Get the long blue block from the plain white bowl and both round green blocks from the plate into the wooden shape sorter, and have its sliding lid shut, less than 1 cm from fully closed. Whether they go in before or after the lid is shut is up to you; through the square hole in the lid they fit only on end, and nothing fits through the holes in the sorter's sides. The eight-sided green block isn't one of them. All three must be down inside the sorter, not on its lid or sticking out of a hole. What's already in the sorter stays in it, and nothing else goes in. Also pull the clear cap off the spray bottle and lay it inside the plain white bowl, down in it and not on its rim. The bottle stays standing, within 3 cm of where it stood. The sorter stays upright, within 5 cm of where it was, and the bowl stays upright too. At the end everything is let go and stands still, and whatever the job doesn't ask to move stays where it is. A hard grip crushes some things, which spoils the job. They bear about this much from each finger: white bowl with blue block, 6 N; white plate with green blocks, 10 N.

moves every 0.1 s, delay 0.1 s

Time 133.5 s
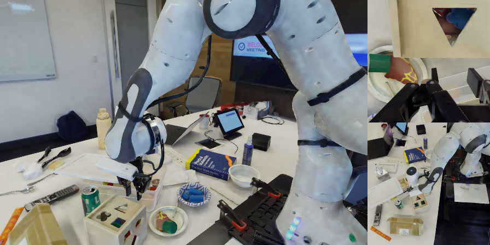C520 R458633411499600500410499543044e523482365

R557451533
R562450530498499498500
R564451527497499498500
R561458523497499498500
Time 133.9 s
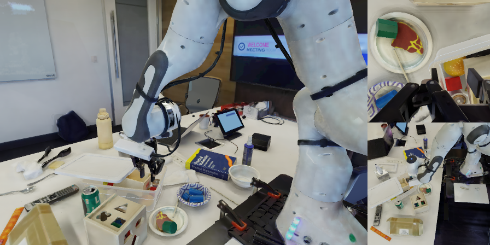C520 R469622424498600502410497544044e531474369

R558464520496499498500
R552471516496498498500
R551477516496498497500
R550480518497498497500
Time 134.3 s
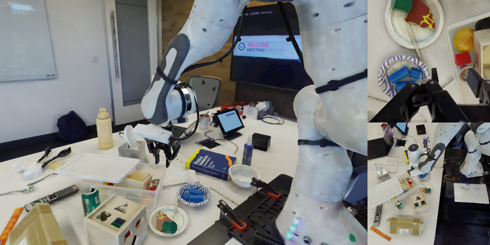C520 R482612433498600502410497544044e542466372

R549483518497499498500
R549486520497499498500
R550489521497499498500
R548491520497499498500
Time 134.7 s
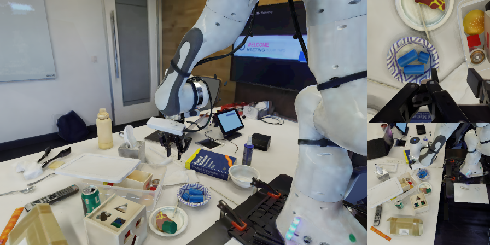C520 R493609440498600502410498543044e549463375

R548492521497499498500
R548494521497499498500
R546494520497498498500
R547495521497498499500
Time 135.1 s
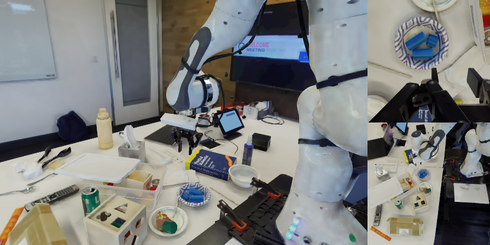C520 R504608449499600502410498544044e552462378

R547495522497498499500
R546496520497499499500
R545496521497499499500
R545496521497499499500
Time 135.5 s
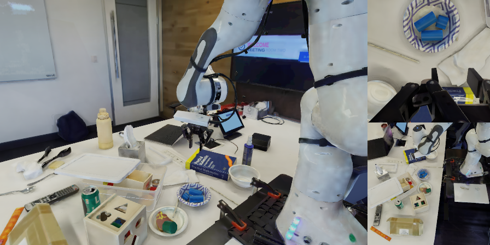C520 R516608458499600502410499543044e555462381

R542496519496499499500
R542496521496500500500
R542496523496500500500
R540497523496500500500
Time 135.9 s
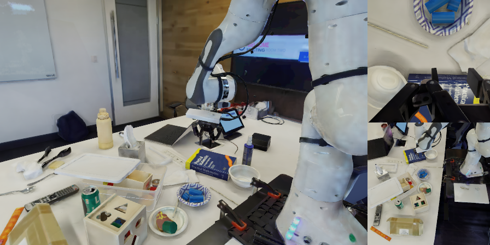C520 R527607466500600502409499542044e557462384

R541498525496500499500
R541499526497500499500
R540501525497500499500
R541502526497500498500
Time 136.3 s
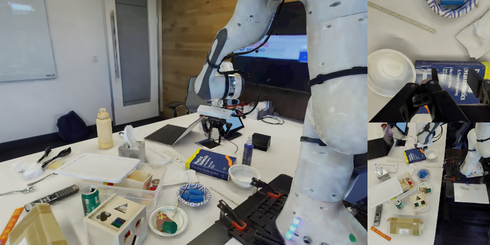C520 R538606474499600502409498542044e559462388

R542502526496500498500
R539502526496500498500
R540502527496500499500
R540502528496500499500
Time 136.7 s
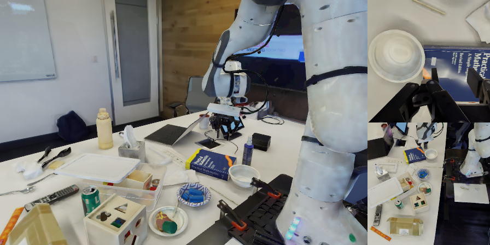C520 R549606482499600502409498542044e559464392

R539503526496500499500
R539503527496500499500
R538503527496500500500
R536503526496500500500
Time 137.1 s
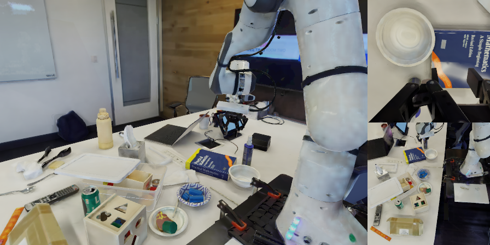C520 R561605491500600502409499542044e559467397

R538504527496500500500
R539504528496500500500
R537504527496500500500
R538503527497500500500
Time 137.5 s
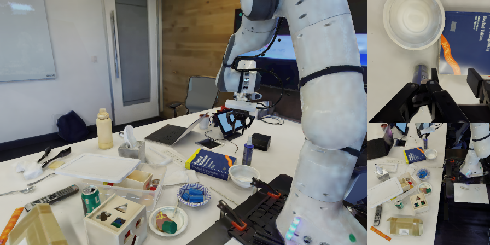C520 R571605500500600502409499542044e560470403

R538503528497500500500
R537503527496500500500
R534504525496500500500
R530504522496500500500
